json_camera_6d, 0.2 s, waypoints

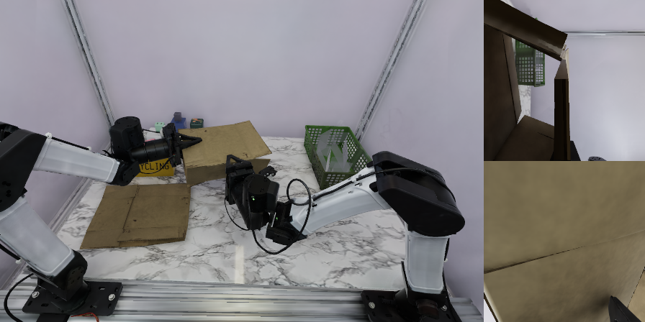R -32 18 645, -36 -61 71, -6 77 63, 65. L -130 -58 680, 90 -24 37, 5 -78 -63, 2. Camera 640, 5 -76 -64
{"right": {"position": [-0.032, 0.018, 0.645], "rotation": [0.932, -0.186, 0.311, -0.057, 0.771, 0.634], "gripper": 0.065}, "left": {"position": [-0.130, -0.058, 0.680], "rotation": [-0.438, -0.582, 0.685, 0.051, -0.777, -0.628], "gripper": 0.002}}

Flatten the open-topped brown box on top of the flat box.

{"right": {"position": [-0.038, 0.009, 0.640], "rotation": [0.927, -0.213, 0.309, -0.034, 0.773, 0.634], "gripper": 0.047}, "left": {"position": [-0.128, -0.055, 0.678], "rotation": [-0.415, -0.585, 0.697, 0.057, -0.781, -0.621], "gripper": 0.000}}
